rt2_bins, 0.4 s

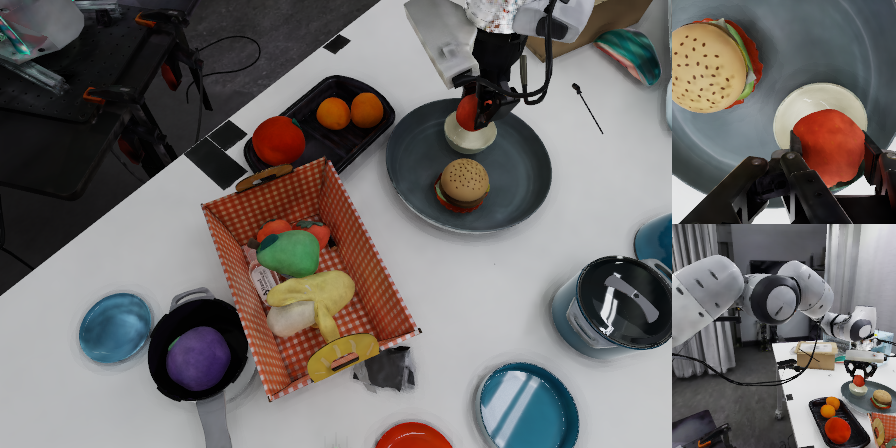R 781 -67 84, 7 2 -100, -49 87 -1, 43. Camera 692 -549 577, -12 45 -89, 97 23 -2

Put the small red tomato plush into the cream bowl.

0 130 128 110 128 128 96 246
